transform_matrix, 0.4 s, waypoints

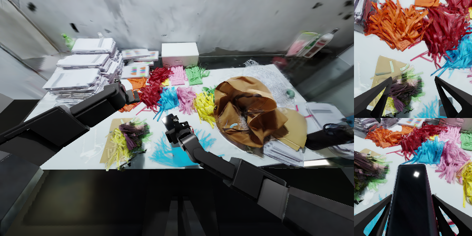R 447 43 121, 68 39 -62, 51 -86 1, 84. L 584 315 168, 32 12 -94, 38 -92 1, 98. Base. Camera 218 27 641, 49 0 -87, 0 -100 0
right matrix: 0.534 0.507 0.677 0.447 0.323 -0.862 0.391 0.043 0.782 0.010 -0.624 0.121; gripper: 0.084
left matrix: 0.869 0.381 0.316 0.584 0.361 -0.924 0.123 0.315 0.339 0.008 -0.941 0.168; gripper: 0.098
base: 0.000 0.000 0.000

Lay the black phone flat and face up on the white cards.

right matrix: 0.534 0.507 0.677 0.409 0.323 -0.862 0.391 -0.044 0.782 0.010 -0.624 0.131; gripper: 0.043
left matrix: 0.870 0.387 0.306 0.582 0.369 -0.922 0.117 0.315 0.327 0.011 -0.945 0.165; gripper: 0.100
